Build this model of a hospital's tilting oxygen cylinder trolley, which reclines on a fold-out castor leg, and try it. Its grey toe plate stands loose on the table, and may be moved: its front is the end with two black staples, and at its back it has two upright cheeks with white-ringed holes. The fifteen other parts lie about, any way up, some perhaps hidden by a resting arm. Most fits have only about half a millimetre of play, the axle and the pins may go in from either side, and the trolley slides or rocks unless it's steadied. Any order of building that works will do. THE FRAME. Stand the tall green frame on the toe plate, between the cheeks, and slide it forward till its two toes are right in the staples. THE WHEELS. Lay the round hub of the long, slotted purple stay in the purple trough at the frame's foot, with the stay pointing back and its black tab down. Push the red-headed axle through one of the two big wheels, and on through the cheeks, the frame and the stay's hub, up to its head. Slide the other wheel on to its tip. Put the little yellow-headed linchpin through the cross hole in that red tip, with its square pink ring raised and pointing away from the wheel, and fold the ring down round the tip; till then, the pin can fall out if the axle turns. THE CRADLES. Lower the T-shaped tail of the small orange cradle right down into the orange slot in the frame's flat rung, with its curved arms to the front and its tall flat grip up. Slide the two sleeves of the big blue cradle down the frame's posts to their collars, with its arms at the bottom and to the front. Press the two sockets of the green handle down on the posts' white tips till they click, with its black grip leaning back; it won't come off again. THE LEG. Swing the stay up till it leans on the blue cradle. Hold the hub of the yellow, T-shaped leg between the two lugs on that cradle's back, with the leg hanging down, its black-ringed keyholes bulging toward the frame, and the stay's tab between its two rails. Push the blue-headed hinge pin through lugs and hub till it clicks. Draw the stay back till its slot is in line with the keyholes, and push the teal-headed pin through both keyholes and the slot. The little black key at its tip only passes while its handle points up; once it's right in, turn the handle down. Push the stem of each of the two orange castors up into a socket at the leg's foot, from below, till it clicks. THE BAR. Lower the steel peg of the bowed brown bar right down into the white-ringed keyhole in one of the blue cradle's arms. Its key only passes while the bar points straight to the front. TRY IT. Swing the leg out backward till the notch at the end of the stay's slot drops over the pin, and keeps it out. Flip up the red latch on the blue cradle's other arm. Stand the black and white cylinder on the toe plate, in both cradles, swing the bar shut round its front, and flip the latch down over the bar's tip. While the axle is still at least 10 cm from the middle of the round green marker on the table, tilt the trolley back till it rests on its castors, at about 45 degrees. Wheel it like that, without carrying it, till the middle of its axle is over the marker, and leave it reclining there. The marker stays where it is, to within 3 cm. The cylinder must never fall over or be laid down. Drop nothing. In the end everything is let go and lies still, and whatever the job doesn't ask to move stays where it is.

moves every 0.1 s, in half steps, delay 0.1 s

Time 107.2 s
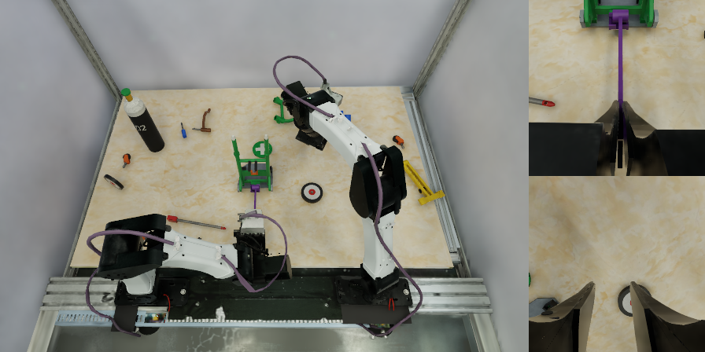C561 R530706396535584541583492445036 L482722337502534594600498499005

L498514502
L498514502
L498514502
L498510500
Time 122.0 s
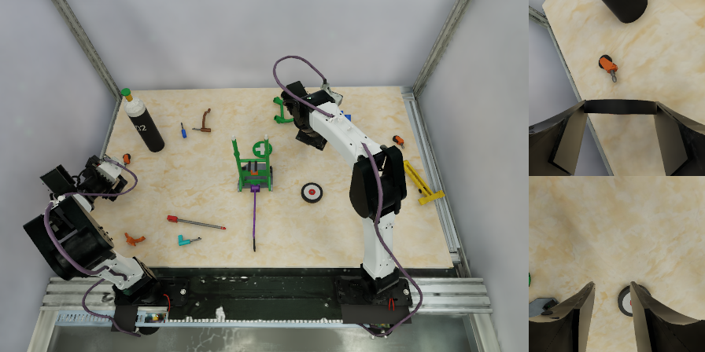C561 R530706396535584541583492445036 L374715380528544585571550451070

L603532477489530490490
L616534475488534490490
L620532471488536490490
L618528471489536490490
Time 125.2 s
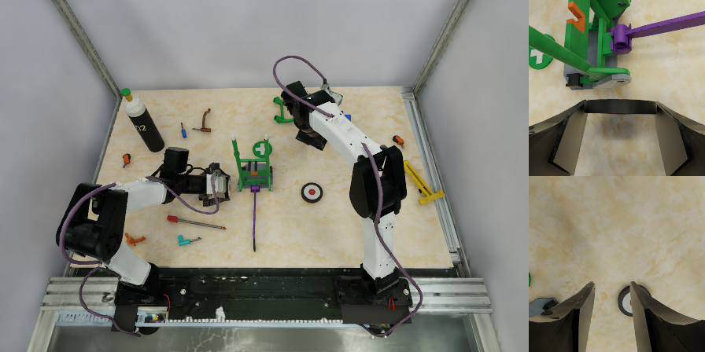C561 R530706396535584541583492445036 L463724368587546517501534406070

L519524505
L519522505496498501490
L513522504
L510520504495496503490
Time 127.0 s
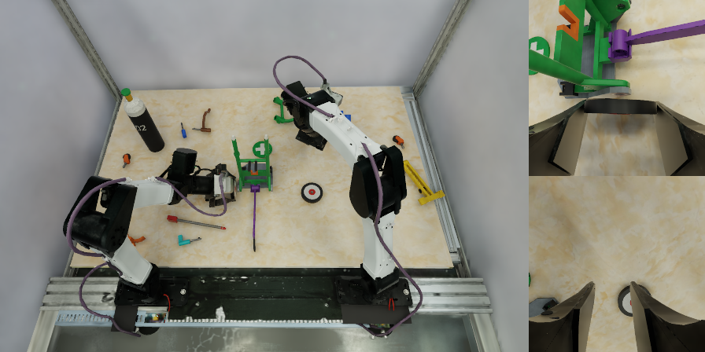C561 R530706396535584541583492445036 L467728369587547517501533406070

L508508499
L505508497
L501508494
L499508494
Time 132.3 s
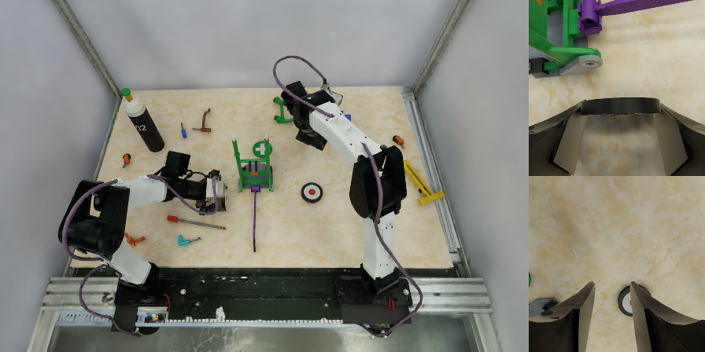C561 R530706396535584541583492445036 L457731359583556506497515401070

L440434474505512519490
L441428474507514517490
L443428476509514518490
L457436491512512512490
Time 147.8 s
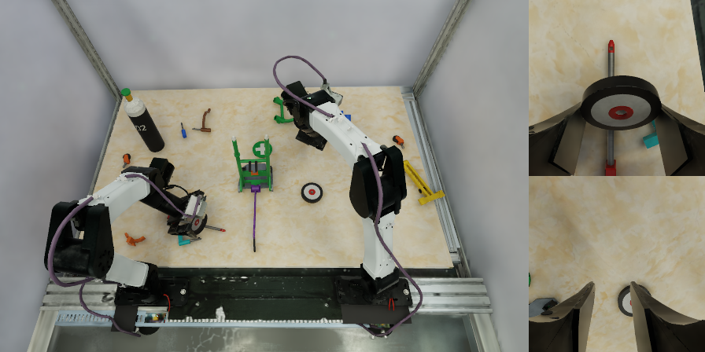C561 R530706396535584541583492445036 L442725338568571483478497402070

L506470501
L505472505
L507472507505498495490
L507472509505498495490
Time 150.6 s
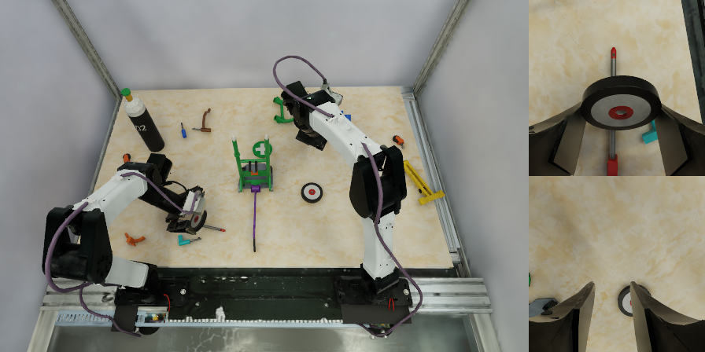C561 R530706396535584541583492445036 L443720338570570483478498402070

L492492513510502512490
L489496504507500509490
L490500500505498509490
L490500500503498509490
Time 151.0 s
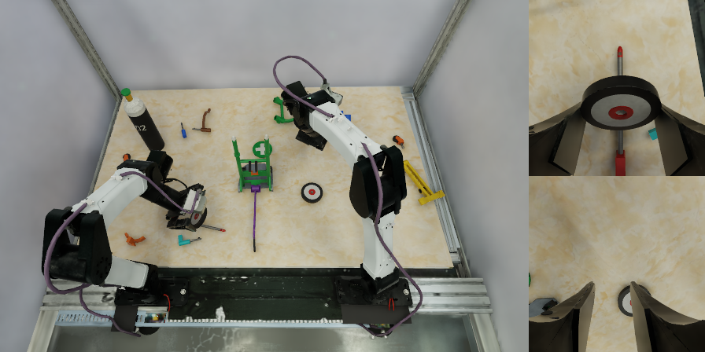C561 R530706396535584541583492445036 L443719340568571484477501403070

L490500500503498507490
L492500501503498507490
L494502499
L496502497
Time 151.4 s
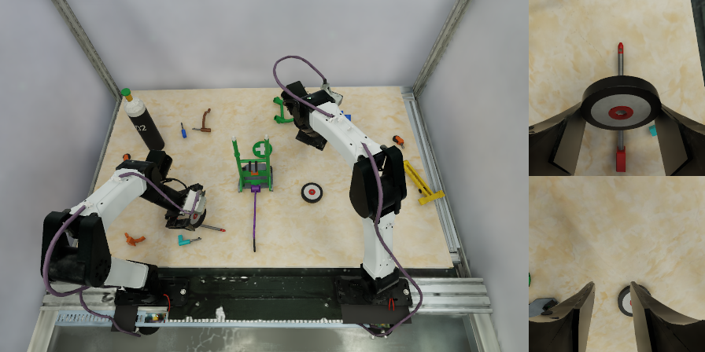C561 R530706396535584541583492445036 L442719340567573486477503403070

hold
L500504498
L500504498
L501502496
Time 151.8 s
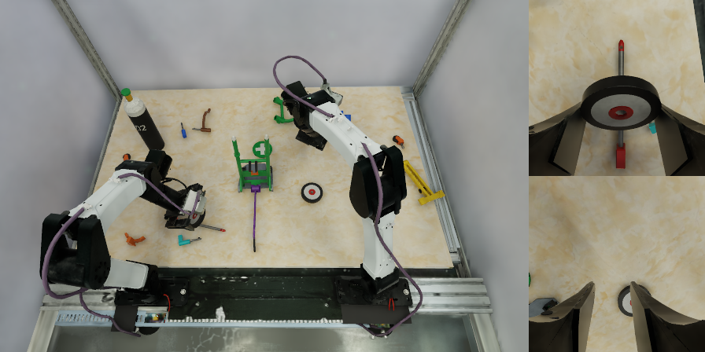C561 R530706396535584541583492445036 L442719341566574487477503403070

L501502496
L501504496
L501504496
L501502496
L492508509500500510490
L482514521502502523490
L469520539506500537490
L460522558511500546490
L453518573516498551490
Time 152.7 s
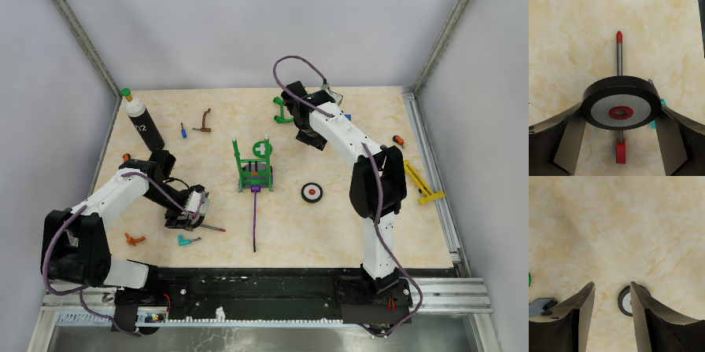C561 R530706396535584541583492445036 L440722342556582486475500403070

L449518577517498556490
L446518578517498558490
L444518578517496558490
L444516580519496558490
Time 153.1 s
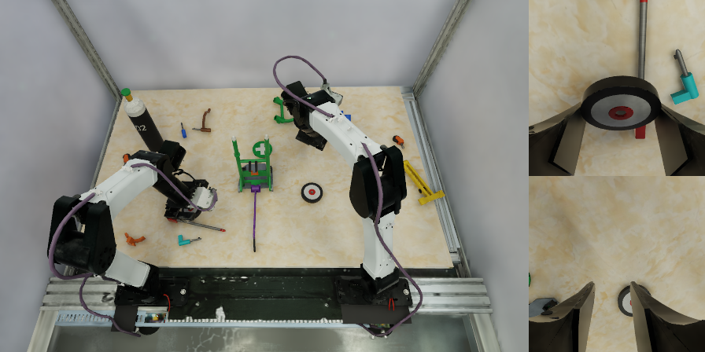C561 R530706396535584541583492445036 L434725351534594490474499403070

L442514580519496558490
L444514582521498558490
L444514582521498558490
L455508565517498545490
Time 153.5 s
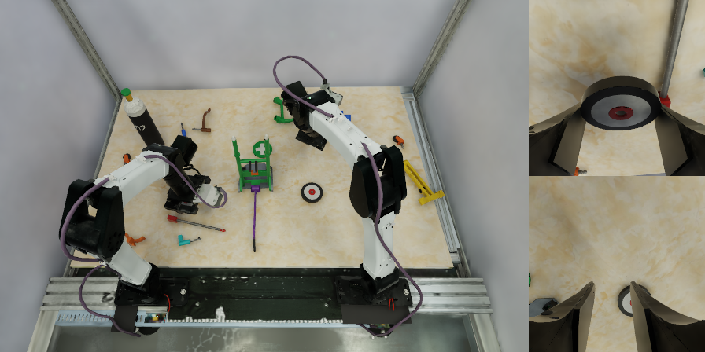C561 R530706396535584541583492445036 L428728358512599495474498403070

L460508560516498539490
L464508555515498533490
L469510552515498531490
L476512547514498527490
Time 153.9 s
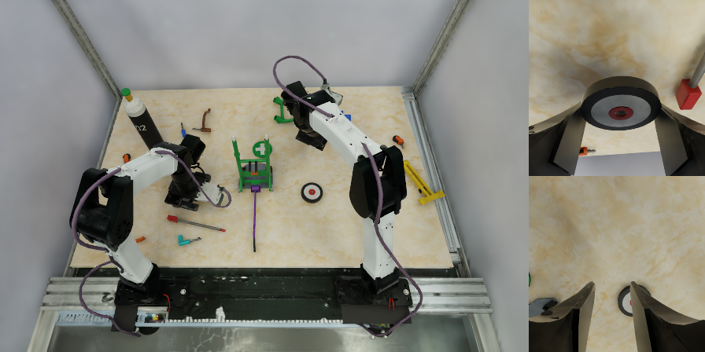C561 R530706396535584541583492445036 L423732364493600499474498403070

L481508541512498522490
L484506538511498518490
L486502534510498516490
L488504533510500514490
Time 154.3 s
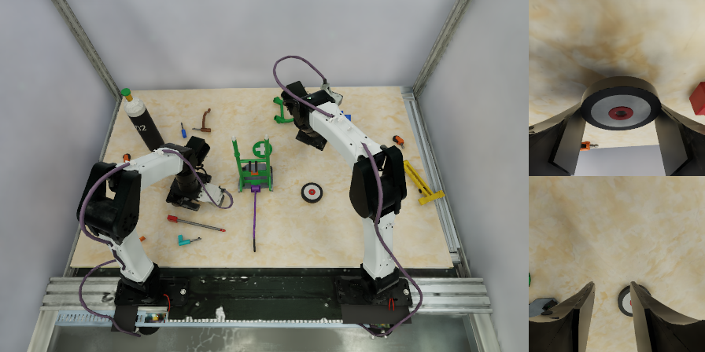C561 R530706396535584541583492445036 L421734366487599501475498403070

L490504533510500512490
L491508531510500512490
L489506527508500512490
L490502523507500509490
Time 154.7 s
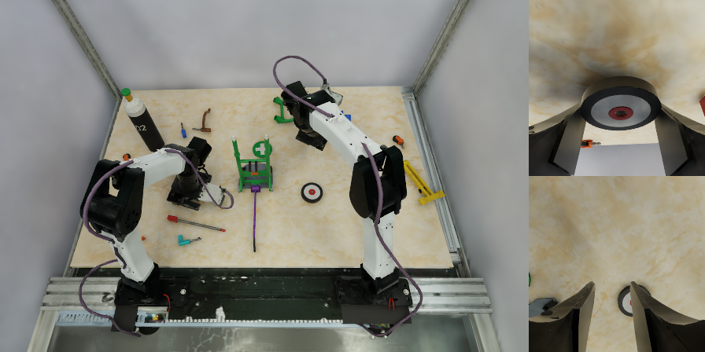C561 R530706396535584541583492445036 L421736369483599503475499403070

L491500517505500509490
L491498515505500507490
L491498515503500507490
L492498513503500507490
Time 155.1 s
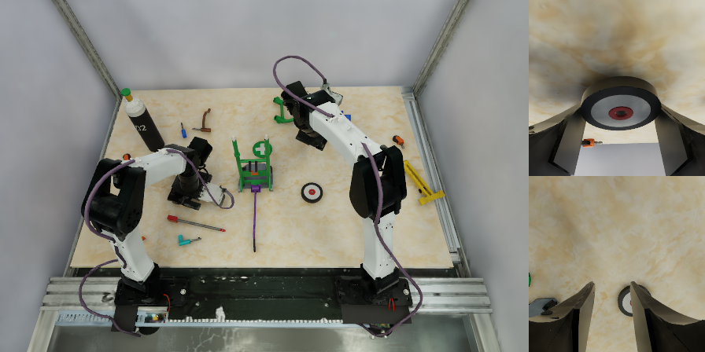C561 R530706396535584541583492445036 L420736369482598505474500403070

L494498513503500507490
L496498512
L499498508
L499500504
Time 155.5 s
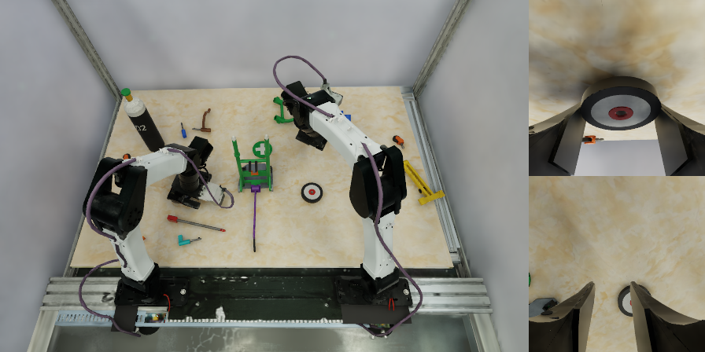C561 R530706396535584541583492445036 L420736370480598505474500403070

hold
hold
L500500500500500500519
L500500500500500500519
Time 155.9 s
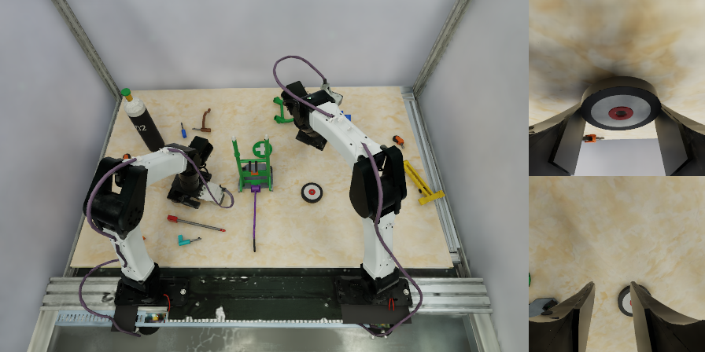C561 R530706396535584541583492445036 L419736371479598506474500403070

L500500500500500500518
hold
hold
hold
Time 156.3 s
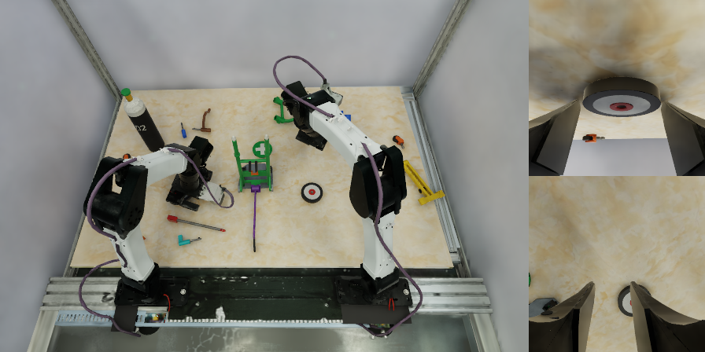C561 R530706396535584541583492445036 L419736371479598506474500403087

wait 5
L504490499500502500500
L507482497500504500500
L511468494500510502500
L514454488500514502500
L521436481499524504500
L526422478501532506500
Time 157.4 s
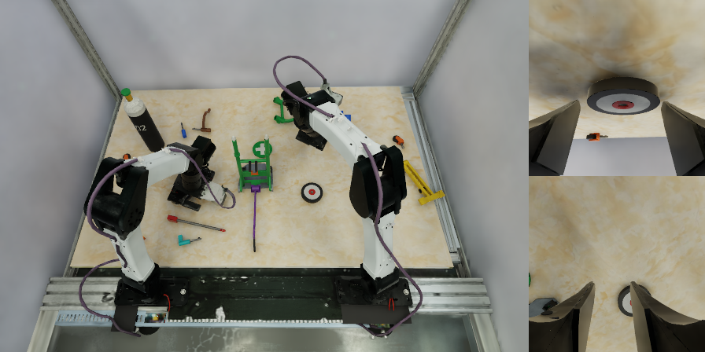C561 R530706396535584541583492445036 L422734371479598506471500404087

L522436479501534506500
L515460480501534508500
L505484481498532510500
L499496482496526510500
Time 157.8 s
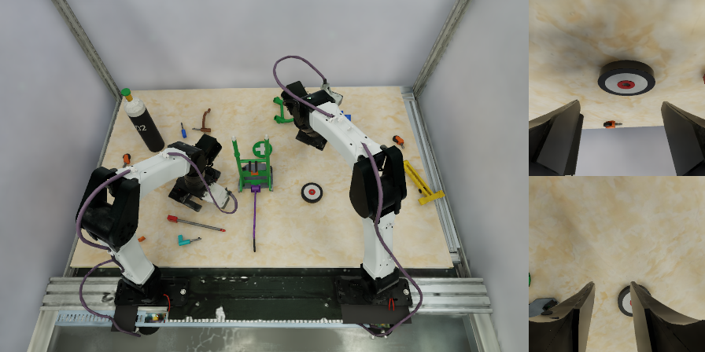C561 R530706396535584541583492445036 L427726370480597512458503409087

L493500481496518510500
L490498486499512506500
L488496488499508506500
L488496486499506504500
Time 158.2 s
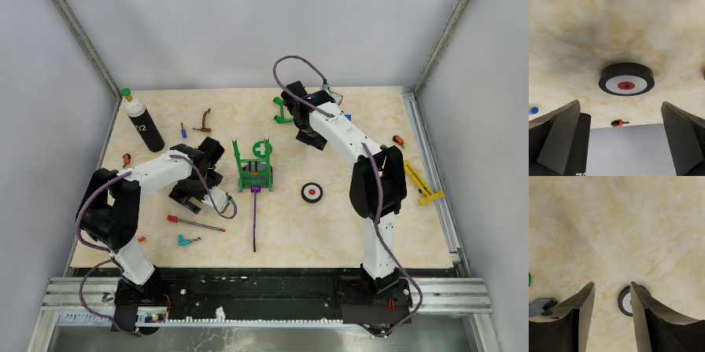C561 R530706396535584541583492445036 L428726369479597513452501412087

L490496488499506504500
L491496490
L495498495
hold
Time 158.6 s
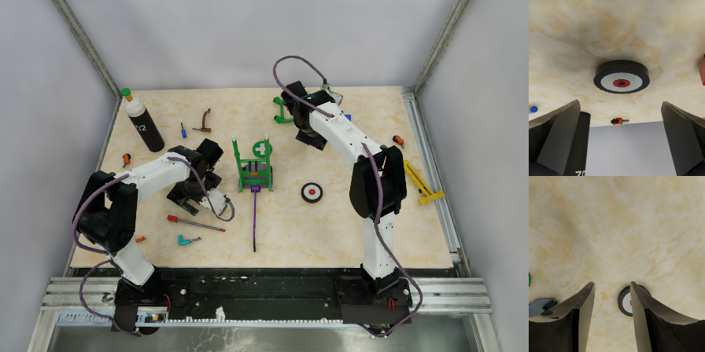C561 R530706396535584541583492445036 L427726368478597513450501413087

L498502498
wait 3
L496516501
L491530505
L489536506
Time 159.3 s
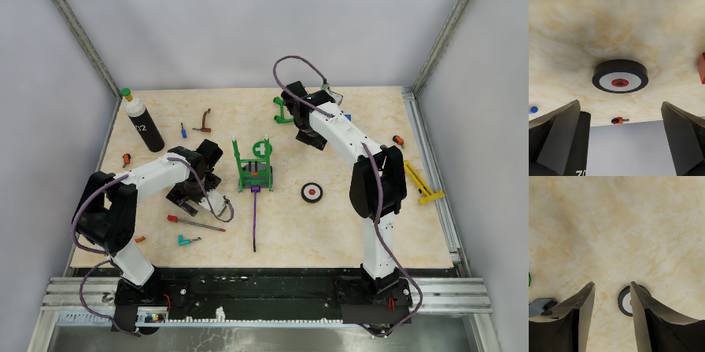C561 R530706396535584541583492445036 L426727367477596513449499414087

L490538509
L492538513
L488538510
L487538508
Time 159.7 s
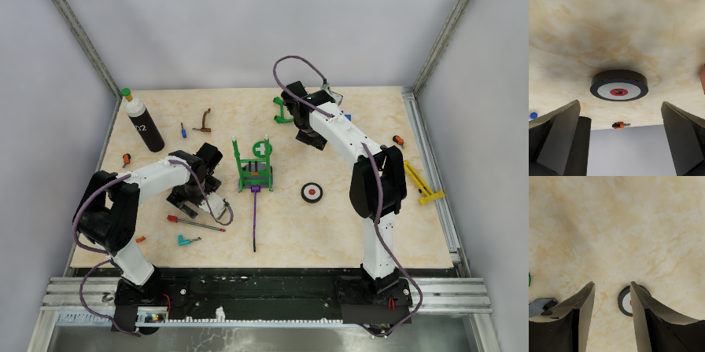C561 R530706396535584541583492445036 L426730367478596514448500415087

L487534508
L488534508
L488534508
L489528506
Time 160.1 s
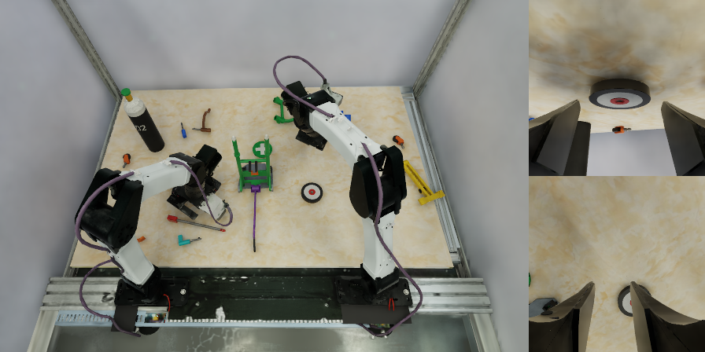C561 R530706396535584541583492445036 L425733368478596514448500415087

L489522504
L489518504
L489516502
L490516500
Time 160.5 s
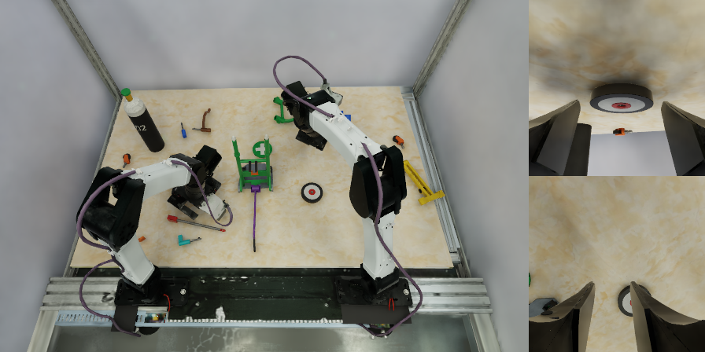C561 R530706396535584541583492445036 L425734368478596515448501415087

L490516500
L492516499
L494510499
L498504500
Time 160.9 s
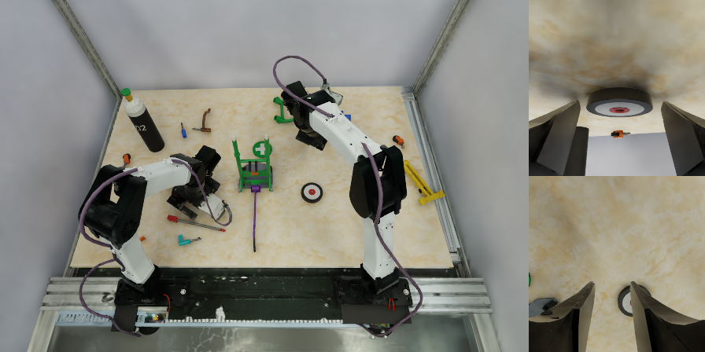C561 R530706396535584541583492445036 L424736368477596513449499414087

hold
hold
hold
L502500500500500498470
L500500500500500498470
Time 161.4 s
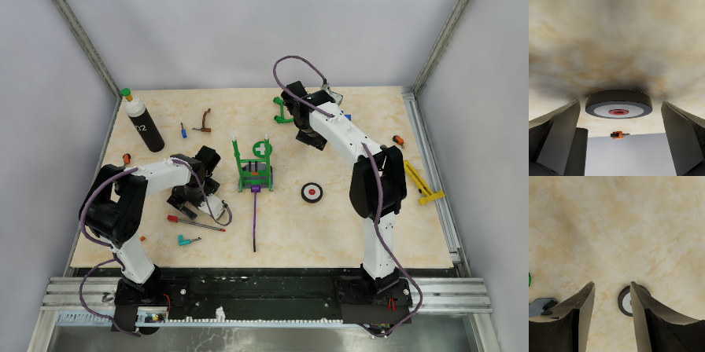C561 R530706396535584541583492445036 L424736368477596513449499414080

L500500500500500498478
L500500498500500498489
L502500498500500498489
L502500498500500498488
L500486498500500500490
L500474498
L500460498
L502446500
